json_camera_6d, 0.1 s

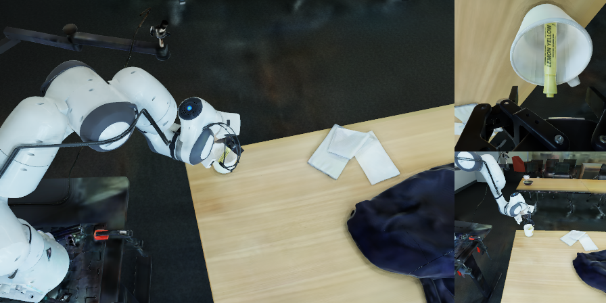R 15 -32 1472, 33 24 91, -63 -66 41, 90. Camera 1356, 0 -51 -86
{"arm": {"position": [0.015, -0.032, 1.472], "rotation": [-0.705, 0.706, 0.067, -0.627, -0.665, 0.406], "gripper": 0.090}}

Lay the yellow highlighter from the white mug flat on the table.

{"arm": {"position": [0.017, -0.032, 1.473], "rotation": [-0.715, 0.695, 0.077, -0.615, -0.677, 0.405], "gripper": 0.050}}
